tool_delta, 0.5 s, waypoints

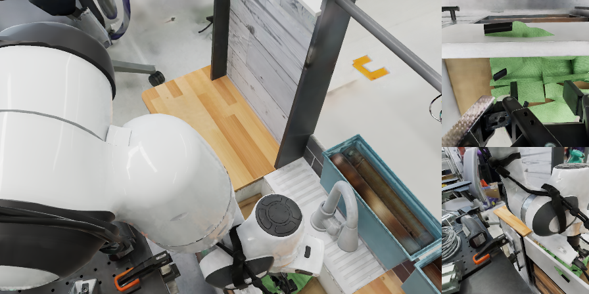R 110 897 260, 7 100 5, -48 0 87, 54. Camera 985, 0 84 55, 100 0 0

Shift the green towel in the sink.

R492495568501502500461
